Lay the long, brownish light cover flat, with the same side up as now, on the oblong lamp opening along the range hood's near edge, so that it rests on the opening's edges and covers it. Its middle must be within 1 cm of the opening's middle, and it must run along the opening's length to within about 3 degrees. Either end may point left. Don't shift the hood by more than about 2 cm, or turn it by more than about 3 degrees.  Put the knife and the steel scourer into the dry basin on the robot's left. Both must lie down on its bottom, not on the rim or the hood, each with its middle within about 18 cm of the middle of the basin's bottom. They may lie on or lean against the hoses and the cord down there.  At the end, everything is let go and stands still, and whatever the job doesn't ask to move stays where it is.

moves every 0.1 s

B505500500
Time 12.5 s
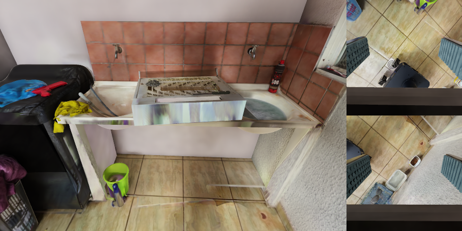C532 R627574314500595531577480560086 L380573312498596529578484560084 E500532

R499502498 L499502498 B510500498
R499501498 L499501498 B515500497
B518500496
B519500495
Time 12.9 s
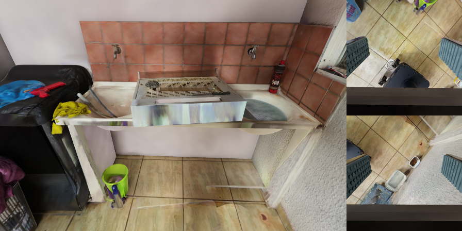C531 R628573317500595531578480560086 L380573315498596529578484560084 E500532

B519500495
B518500495
B518499495
B518499495
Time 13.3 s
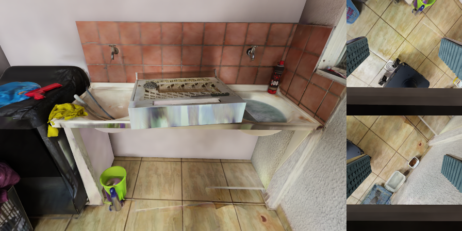C532 R625577312501595531578480559086 L377577314498596529579484559084 E500532

B519499495
B519499495
B519499495
B519499495
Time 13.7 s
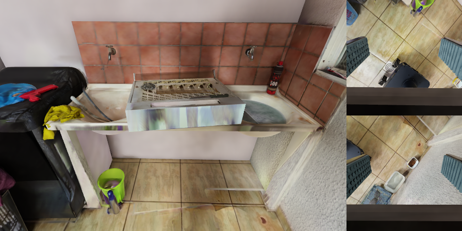C532 R623572313501595531578480560086 L376572313498596529579484560084 E500532

B518499495
B518499495
B518499495
B518499495
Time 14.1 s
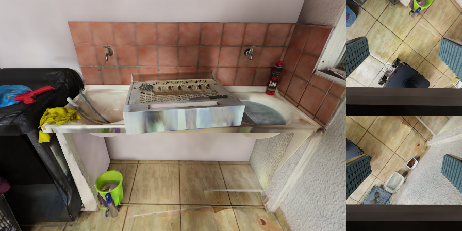C532 R624574315500595531577480560086 L376574313498596529578484560084 E500532

B519499495
B519499495
B519499495
B519499494
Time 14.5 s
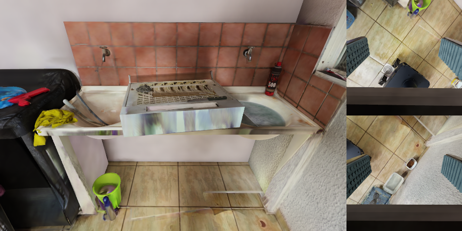C532 R623573314500595531577480561086 L375573311497596529578484561084 E500532

B518499494
B518499495
B518499495
B519499495
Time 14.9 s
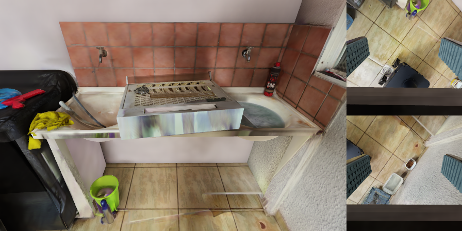C532 R624575315500595531577480560086 L376575313498596529578484560084 E500532

B519499495
B519499495
B519499495
B518499495
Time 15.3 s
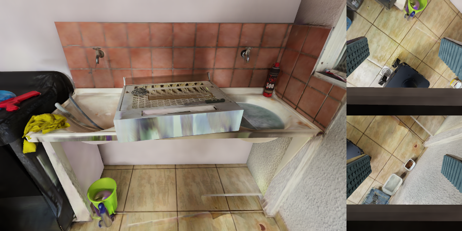C532 R625575316501595531578480560086 L377574315498596529579484560084 E500532

B518499495
B518499495
B519499495
B519499495
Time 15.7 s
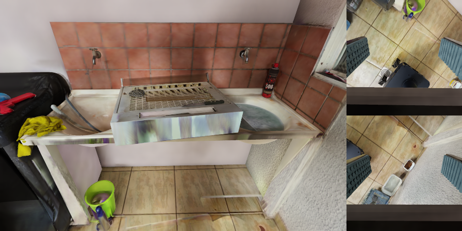C532 R624574313501595531579480558086 L376574317498596529580484558084 E500532

B519499495
B519499495
B519499495
B518499495
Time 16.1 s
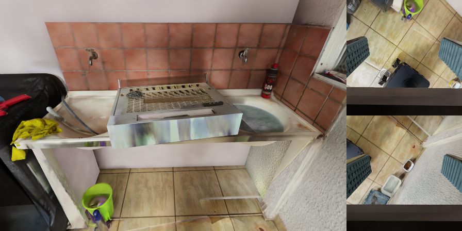C532 R620575312500595531578480560086 L372574310498596529578484560084 E500532

B518499495
B518499495
B519499495
B519499495
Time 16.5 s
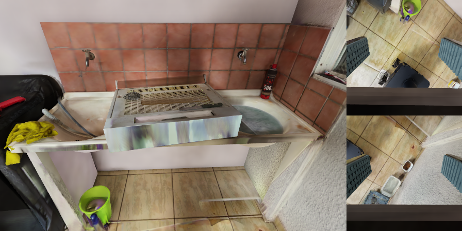C532 R625573315500595531577480560086 L377573313498596529578484560084 E500532

B519499495
B519499495
B518499495
B518499495
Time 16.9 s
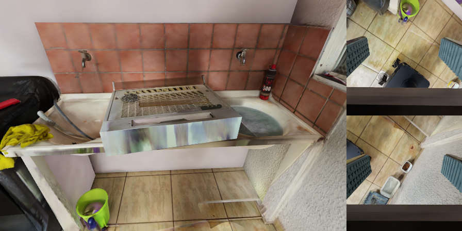C532 R625577317501595531578480560086 L378577316498596529579484560084 E500532

B518499495
B519499495
B519499494
B519499495
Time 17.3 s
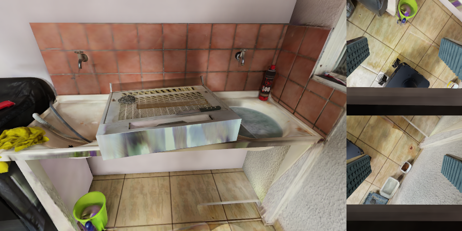C532 R626574315501595531578480559086 L378573317498596529579484559084 E500532

B519499495
B519499495
B519499495
B518499495
